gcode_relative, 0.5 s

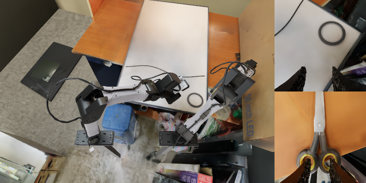R 316 -565 29, 18 -16 -97, -65 -76 1, 29. L 207 -214 155, 30 -64 -71, -90 -43 0, 39. Camera -162 -16 899, 45 1 -89, 1 -100 -1

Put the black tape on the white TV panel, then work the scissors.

T1 G91 G1 X0.1 Y-1.0 Z0.0 A0.0 B0.0 C0.0 S28.2
T2 G91 G1 X-4.1 Y7.9 Z2.3 A0.0 B0.0 C0.0 S40.2
